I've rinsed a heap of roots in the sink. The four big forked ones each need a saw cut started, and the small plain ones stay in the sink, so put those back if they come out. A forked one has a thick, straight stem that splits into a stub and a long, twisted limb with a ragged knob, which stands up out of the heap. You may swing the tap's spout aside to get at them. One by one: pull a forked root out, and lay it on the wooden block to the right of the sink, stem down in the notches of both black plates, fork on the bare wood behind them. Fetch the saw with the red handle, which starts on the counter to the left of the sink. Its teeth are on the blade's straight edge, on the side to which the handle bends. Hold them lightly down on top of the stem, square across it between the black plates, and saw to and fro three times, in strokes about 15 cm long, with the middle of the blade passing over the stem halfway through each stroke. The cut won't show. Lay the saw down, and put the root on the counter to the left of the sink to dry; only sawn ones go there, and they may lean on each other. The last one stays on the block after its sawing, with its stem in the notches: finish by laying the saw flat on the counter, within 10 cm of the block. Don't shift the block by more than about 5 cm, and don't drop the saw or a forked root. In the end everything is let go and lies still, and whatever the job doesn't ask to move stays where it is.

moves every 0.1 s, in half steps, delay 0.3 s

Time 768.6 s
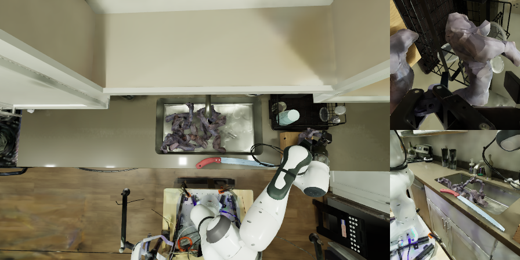C583 R647729265547558567517420558071e525668161

R503494500502500499460
R503496500500500500460
R502498499500500500460
R502500499500500500461
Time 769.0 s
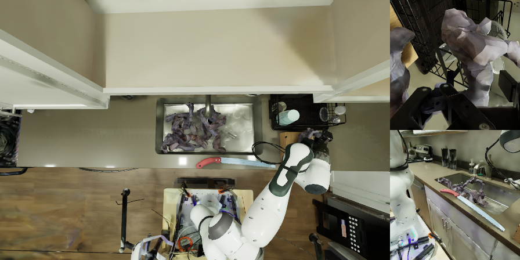C583 R648729266548557567516420558054e526669163

R500498500500500500470
R500498500500500500470
R500498500500500500470
hold
